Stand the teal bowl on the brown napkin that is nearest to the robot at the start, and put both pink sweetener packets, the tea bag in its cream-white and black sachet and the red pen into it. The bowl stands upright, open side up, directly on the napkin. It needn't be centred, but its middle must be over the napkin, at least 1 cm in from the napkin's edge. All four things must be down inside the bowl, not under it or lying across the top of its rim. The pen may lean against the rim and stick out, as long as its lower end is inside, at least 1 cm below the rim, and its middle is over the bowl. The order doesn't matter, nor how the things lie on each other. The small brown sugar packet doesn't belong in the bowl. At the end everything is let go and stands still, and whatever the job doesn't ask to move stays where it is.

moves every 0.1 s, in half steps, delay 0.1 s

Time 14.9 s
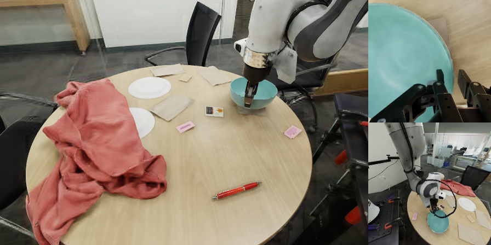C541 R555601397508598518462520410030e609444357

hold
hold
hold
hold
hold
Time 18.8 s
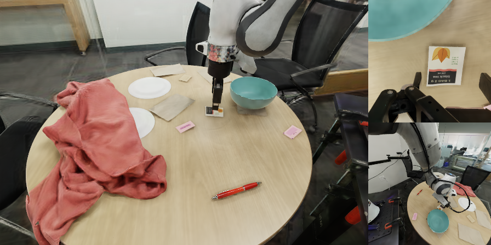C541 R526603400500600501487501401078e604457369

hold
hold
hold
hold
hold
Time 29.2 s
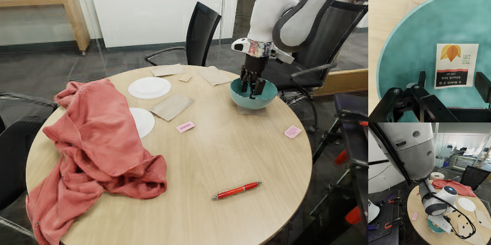C541 R560606417500600501518501402068e620451375

R452382458499484499500
R443398444496482499487
R440422436494482497487
R440448436494482497490
R461472451494486497500
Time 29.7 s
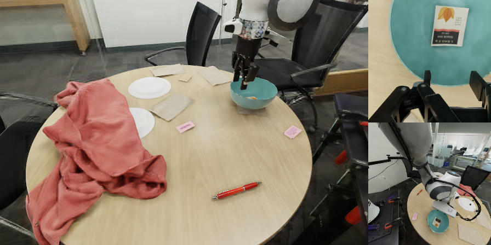C541 R548590411499600502526503404055e621444368

R454486455494488497500
R445492457494488497500
R429494450494486497500
R439498460494488497500
R433508457494490497500
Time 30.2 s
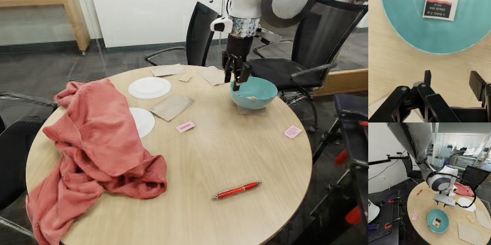C541 R538587403499600503535503406055e617443365

R430516457494490497500
R420522453494488497500
R435520464494492497500
R434526466494490497500
R431528466496490496500
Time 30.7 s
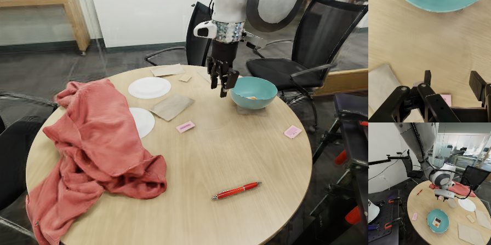C541 R526588394499600502542502409055e611447364

R422534460497488497500
R437528468497490497500
R435534467497490497500
R434538469497490497500
R432540470498488496500
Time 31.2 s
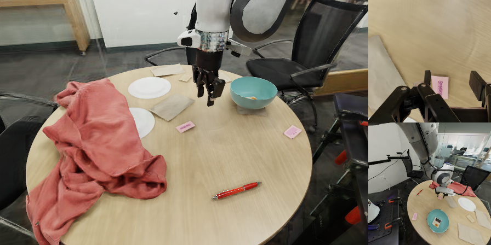C541 R514591387498600501548501412055e604453364

R445534477498492496500
R451534479498492496500
R458534486498494496500
R463532490498494496500
R467530491498494496500
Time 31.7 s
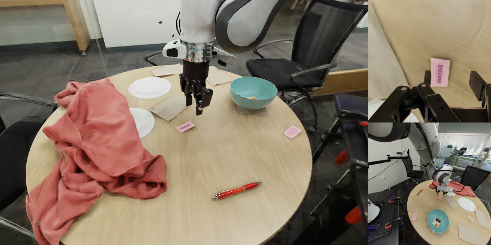C541 R505596382499600500553501415055e598459364

R474526495
R479524497
R483524498
R486524498
R486524498
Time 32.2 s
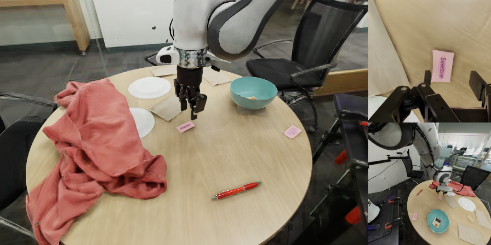C541 R501599380499600500555501416055e595463364

R484526496
R489522498
R492518500
R494512500
R496510502
